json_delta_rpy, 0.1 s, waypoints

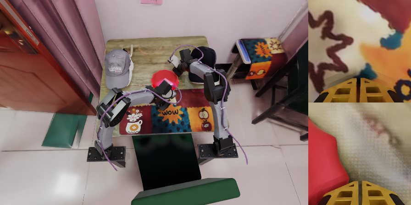R 559 -116 21, 50 34 -80, 73 -65 18, 0. L 287 -32 15, 19 -34 -92, -78 -62 7, 0. Camera -179 30 951, 46 1 -89, -2 -100 -2

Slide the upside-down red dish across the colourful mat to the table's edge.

{"right": {"position": {"x": -22.6, "y": 41.2, "z": 0.3}, "rotation": {"roll": 0.2, "pitch": 0.0, "yaw": 0.3}}, "left": {"position": {"x": 10.0, "y": 5.5, "z": -0.8}, "rotation": {"roll": 0.1, "pitch": -0.7, "yaw": 1.4}}}
